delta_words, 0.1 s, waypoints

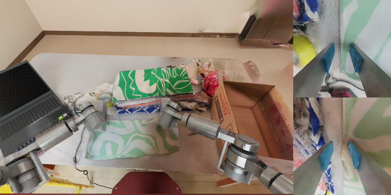R 95 732 416, -2 93 36, 5 36 -93, 32. L -236 732 393, -1 95 32, 5 32 -95, 31. Base. Head 0 53. Camera 755, 0 79 61, 100 0 0

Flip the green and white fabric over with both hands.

R down 1 tipaway 0 open 1 L down 1 tipaway 0 close 1 B500500500 E500498
